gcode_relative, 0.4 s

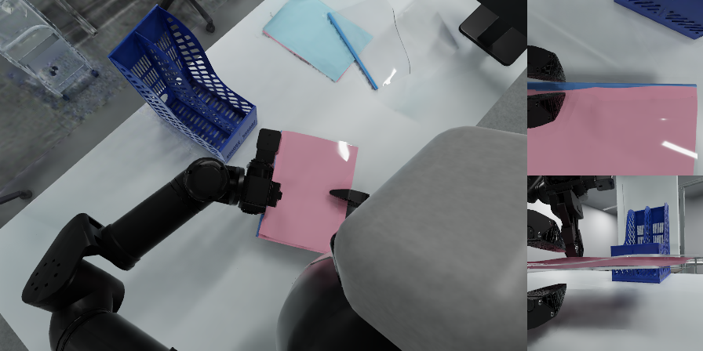R 197 -111 68, 62 78 -5, -3 -4 -100, 41. L 270 49 76, 7 -16 -98, -61 -79 9, 13. Camera 158 112 860, 20 -9 -98, -41 -91 0

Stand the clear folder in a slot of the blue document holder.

T1 G91 G1 X6.2 Y7.5 Z0.0 A0.0 B0.0 C0.0 S40.5
T2 G91 G1 X0.0 Y0.0 Z0.0 A0.0 B0.0 C0.0 S0.0
